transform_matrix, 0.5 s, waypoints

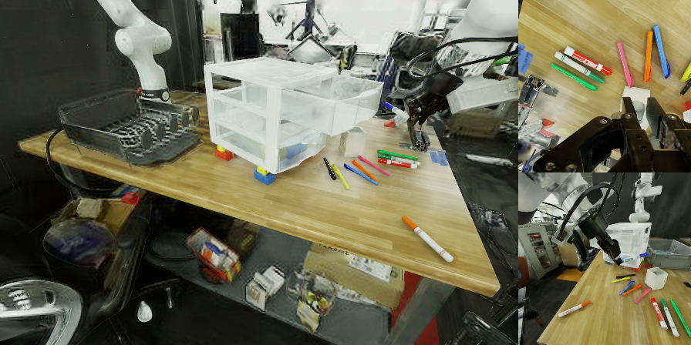R 530 -101 224, 40 -29 -87, 32 93 -16, 14. Camera 180 530 445, 74 -39 -54, -46 -89 1
matrix: -0.859 0.322 0.399 0.530 0.217 0.933 -0.286 -0.101 -0.464 -0.159 -0.871 0.224; gripper: 0.014

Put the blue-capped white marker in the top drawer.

matrix: -0.910 0.023 0.413 0.539 -0.118 0.943 -0.311 -0.098 -0.397 -0.332 -0.856 0.345; gripper: 0.000
